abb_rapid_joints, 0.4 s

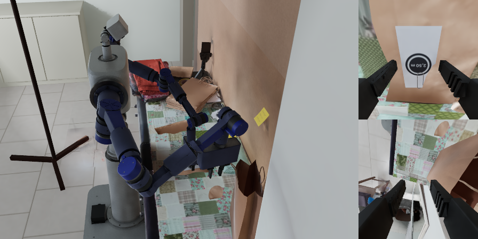R joints -14 14 41 -96 94 119 -82, 394 -600 391, -5 6 -100, 97 23 -4, 34. L joints 16 122 26 -33 85 -69 -75, 388 -126 18, 2 0 -100, -14 99 0, 58. Camera 125 -1551 1311, 11 82 -56, 99 -14 0
T_ROB_R: MoveAbsJ [-13.6,14.1,40.6,-95.9,94.4,119.2,-82.2], vmax, fine, tool0;
T_ROB_R: g_MoveTo 33.7;
T_ROB_L: MoveAbsJ [16.1,121.7,25.8,-33.1,84.5,-68.9,-75.4], vmax, fine, tool0;
T_ROB_L: g_MoveTo 58.3;

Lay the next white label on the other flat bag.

T_ROB_R: g_MoveTo 34.5;
T_ROB_L: MoveAbsJ [10.8,116.4,22.6,-42.2,84.9,-70.8,-77.8], vmax, fine, tool0;
